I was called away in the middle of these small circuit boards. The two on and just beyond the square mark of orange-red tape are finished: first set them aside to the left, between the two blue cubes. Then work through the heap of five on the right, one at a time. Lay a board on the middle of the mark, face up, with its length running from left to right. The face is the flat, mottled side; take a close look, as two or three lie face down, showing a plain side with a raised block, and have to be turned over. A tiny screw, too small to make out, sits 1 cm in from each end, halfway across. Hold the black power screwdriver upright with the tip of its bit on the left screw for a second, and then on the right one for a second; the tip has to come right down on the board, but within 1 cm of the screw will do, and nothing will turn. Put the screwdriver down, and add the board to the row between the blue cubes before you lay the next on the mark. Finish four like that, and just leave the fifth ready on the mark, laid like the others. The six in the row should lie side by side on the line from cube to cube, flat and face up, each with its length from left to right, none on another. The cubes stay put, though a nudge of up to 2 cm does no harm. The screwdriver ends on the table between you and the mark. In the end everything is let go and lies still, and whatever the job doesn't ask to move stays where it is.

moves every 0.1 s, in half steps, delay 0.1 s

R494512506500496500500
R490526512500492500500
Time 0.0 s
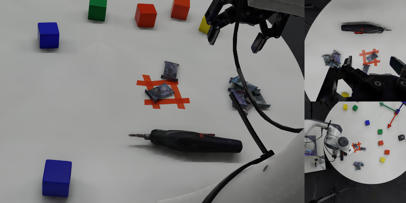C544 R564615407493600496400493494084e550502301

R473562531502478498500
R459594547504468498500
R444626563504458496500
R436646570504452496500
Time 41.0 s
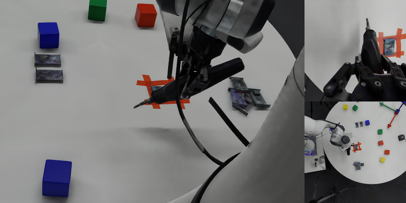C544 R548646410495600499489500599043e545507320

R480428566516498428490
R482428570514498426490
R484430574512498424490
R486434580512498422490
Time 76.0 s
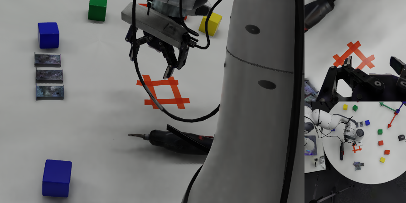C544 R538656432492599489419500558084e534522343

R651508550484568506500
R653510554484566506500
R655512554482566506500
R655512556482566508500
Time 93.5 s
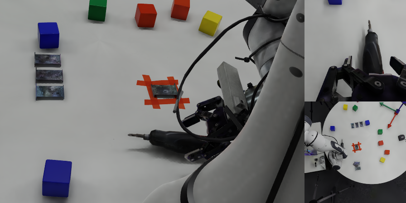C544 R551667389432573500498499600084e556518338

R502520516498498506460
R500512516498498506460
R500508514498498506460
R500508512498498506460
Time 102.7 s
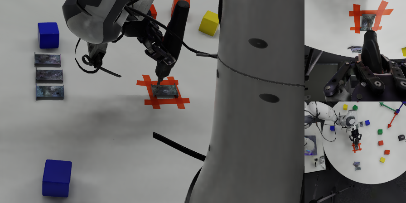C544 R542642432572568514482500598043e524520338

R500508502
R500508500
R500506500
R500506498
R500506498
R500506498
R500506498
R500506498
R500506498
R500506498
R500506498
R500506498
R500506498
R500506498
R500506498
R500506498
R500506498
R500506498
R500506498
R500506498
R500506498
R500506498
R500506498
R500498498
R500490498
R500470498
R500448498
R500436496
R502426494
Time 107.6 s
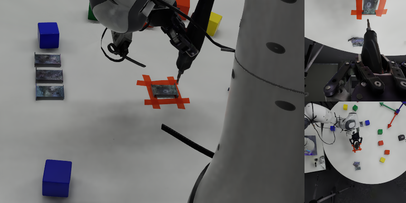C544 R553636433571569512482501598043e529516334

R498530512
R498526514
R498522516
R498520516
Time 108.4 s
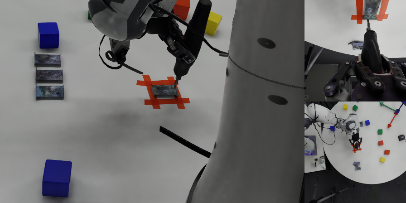C544 R553640433571569512482501598043e528518337

R500500506
R500502502
R500512498
R500520496
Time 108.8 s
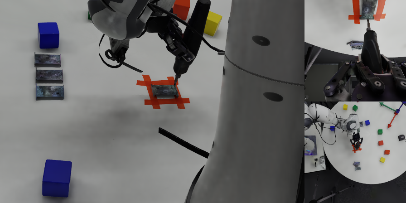C544 R553641435572568513483500598043e528519338

R500520496
R500518496
R500510498
R500510496
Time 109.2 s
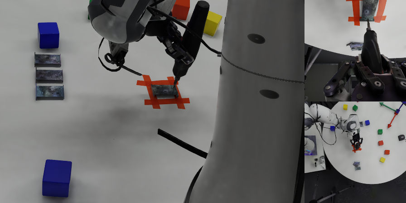C544 R553642435572568513483500598043e527520339

R500510496
R500510496
R500510496
R500510496
R500510496
R500508496
R500508496
R500508496
R500508496
R500508496
R500508496
R500508496
R500508496
R500508496
R500508496
R500508496
R500508496
R500508496
R500508496
R500508496
R500508496
R500508496
R500508496
R500508496
R500508496
R500508496
R500492496
R500476496
R500442496
R500408496
R498402490500500506490
R498402482498500512490
R499430456493502530490
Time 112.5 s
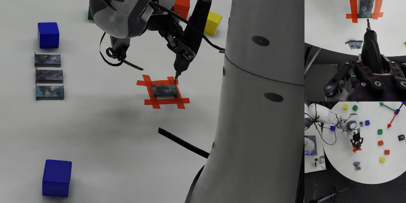C544 R553637437571569514482498598043e529517336

R500460434491502544490
R502484418490502562490
R504494408490502572490
R505496402490502576490
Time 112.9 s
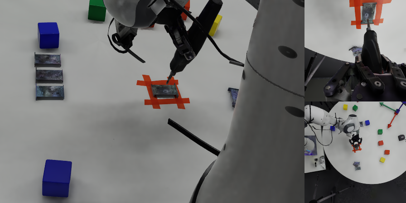C544 R552638431555583510486498599043e534513331

R501494402492502578490
R493494404494502578490
R488494406496500578490
R486496410498500578490
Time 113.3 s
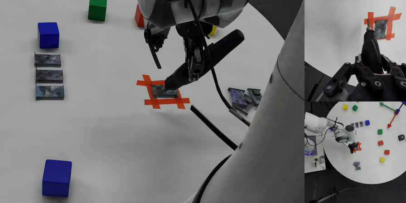C544 R554644419518598502492499600043e542509324

R484496412500500578490
R482496416502500576490
R480496419502498578490
R476494421500498580490
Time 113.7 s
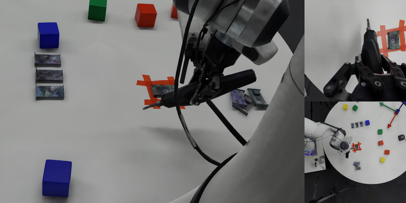C544 R555650406480598499497500600043e547508322

R474494427502500582490
R475500443502500576490
R475506455504500568490
R475514479505498552490
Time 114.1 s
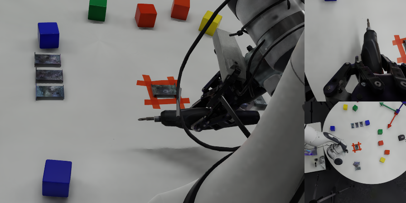C544 R555655391443582498500503600043e553510326

R474518499507498538490
R474518517507496524490
R471516525510496518490
R471502529510496516490
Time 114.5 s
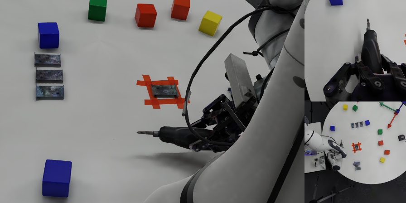C544 R555662387435576497500504600043e556515334

R473492529510496514490
R473478529510498514490
R475470527510498514490
R473464527510498514490
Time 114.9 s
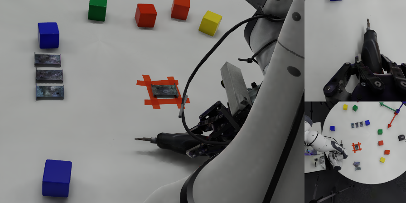C544 R555667388435576496499505600043e556518338

R473460527512498514490
R473460525512498514490
R471460525510498514490
R477464519508500510490
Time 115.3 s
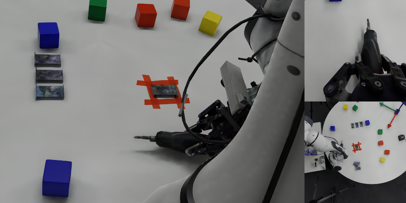C544 R554667389433574497499503600043e556518339

R486470514506500506490
R492478506504500504490
R496486500
R498494496
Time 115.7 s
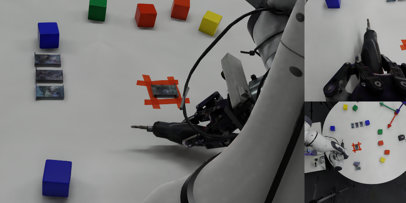C544 R552663392430572498498500600043e556517338

R498500492
R498504492
R496504492
R498502494
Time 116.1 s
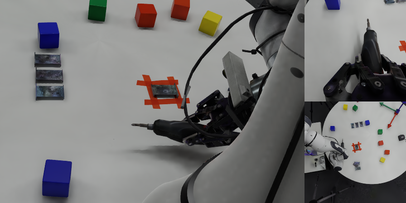C544 R552662392430571499498500600043e557517337

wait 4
R502504500
R502508500
R502518500
R502528500
R502536500
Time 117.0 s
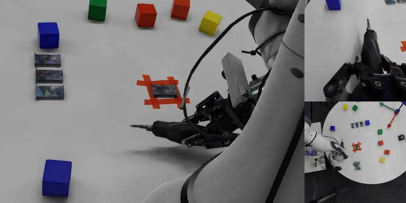C544 R551662391430571499498500600043e557517337

R504542502
R504544504
R506544504
R506538506
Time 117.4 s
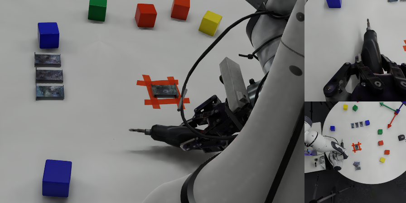C544 R551665390430571499498500600043e557518338

R506532510
R508526512500502498540
R508522514500502498540
R508520514500502500540
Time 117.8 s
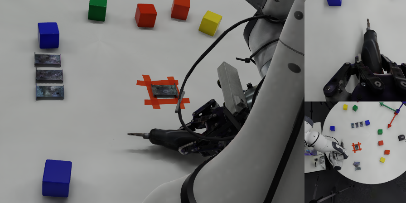C544 R550667390430572499498500600050e557519340

R508520512500500500535
R508520508500500500526
R506520504498500500518
R504518500498500500510
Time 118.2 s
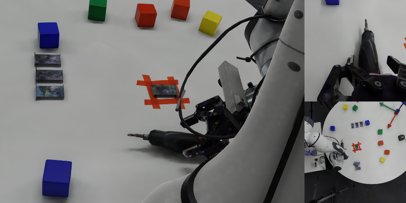C544 R551668391430572500499500600079e557520341

R502510500
hold
hold
R500494500
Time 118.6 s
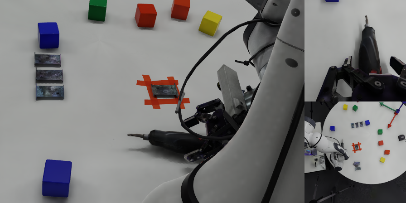C544 R552670391430572499499501600084e557521342

R498494500
R498494498
R498494498
R498494498
R498480498
R498464498
R498436502502496498500
R496412500502492496500
R492422512508472490500
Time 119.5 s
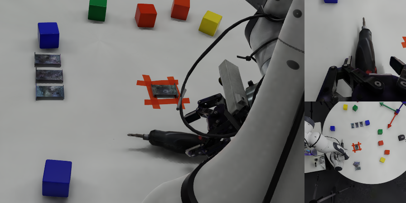C544 R552667393431572500498498600084e557520341

R487442522514454484500
R481474542523432477500
R478500561529416471500
R482520576535406465500
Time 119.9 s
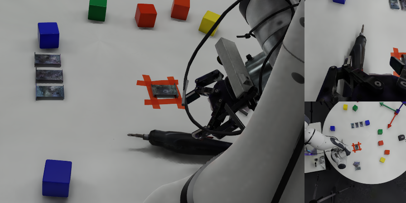C544 R550657399439579490469488594084e553516336

R486530584537400463500
R490536588537398463500
R494538590537398463500
R496540592537398463500
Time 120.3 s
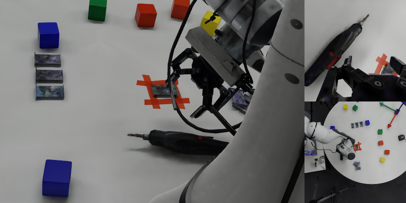C544 R547659410459590483430481568084e548517338

R496538592537398463500
R494536592537400465500
R494534592537402465500
R494538578531416471500
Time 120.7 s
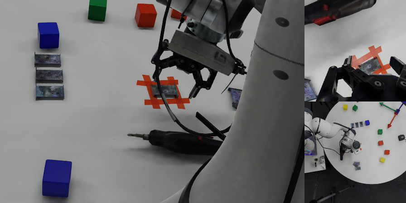C544 R546662423484598489403487521084e543520342

R496542566525430475500
R501550544514454482500
R503554528508472488500
R506548518502484492500
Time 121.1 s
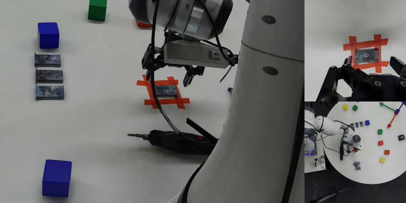C544 R545667432497600499401497489084e539523346

R504538514500488494500
R502526514500490494500
R502516514502492496500
R500510512502494496500
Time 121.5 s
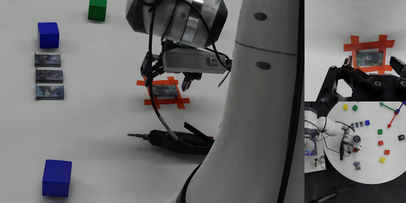C544 R545672432498600499401498486084e539526349

R500508510502494496500
R500508508500494496500
R500508508500494496500
R500508506
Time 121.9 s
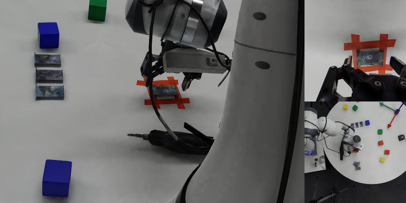C544 R545672433499600500401499485084e538527349

R500506506
R500504504
hold
hold
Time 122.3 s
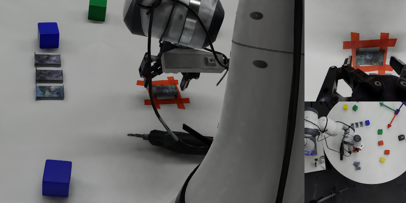C544 R545673434500600500401500483084e538527350

R504498498
R504498498
hold
hold
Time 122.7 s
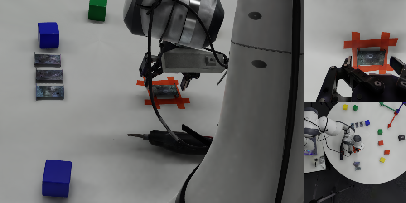C544 R545673434500600500401500483084e538528350

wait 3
R500502498
R500504498
R500508498500498500500
R500508498
R500508498
R500508498500498500460
R500506500500498500460
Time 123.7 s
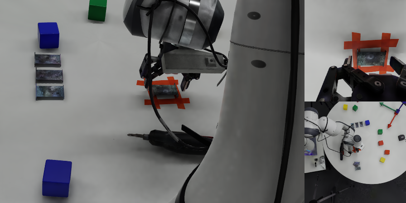C544 R545674434500600499402500483083e538528350

R500504500500498502460
R498502500500500502460
R498500500500500502460
R498500500500500502460
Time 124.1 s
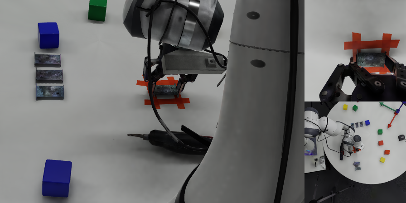C544 R545674433501600499402500482064e538528351

R498500500500500502460
hold
hold
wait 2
R498486500
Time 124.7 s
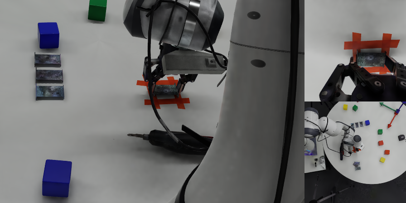C544 R545674433500600499402500482064e538528350

R498470500
R492438498
R488408494
R457408475
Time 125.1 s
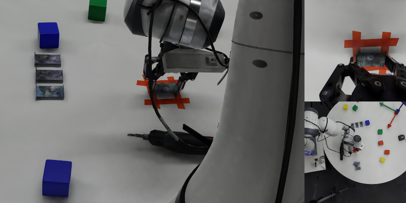C544 R545672434500600500402500482064e538527349

R429420456
R388448429
R360470412496504496490
R346482402496504496490
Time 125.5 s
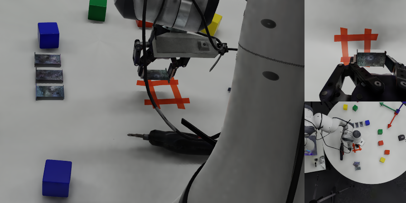C544 R534663432498600501402499480064e536521343

R344486404
R350486408
R356484412
R360484414502504498490
